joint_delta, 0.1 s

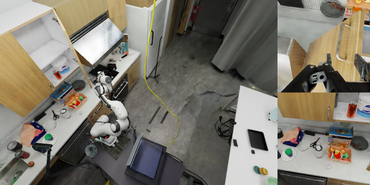R joints 10 -65 -42 -133 -20 130 -36, 340 -321 655, 81 -4 -58, -8 98 -18, 45. Camera -697 215 1871, 35 -47 -81, -80 -60 0

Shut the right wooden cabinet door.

R609624432628544502530499
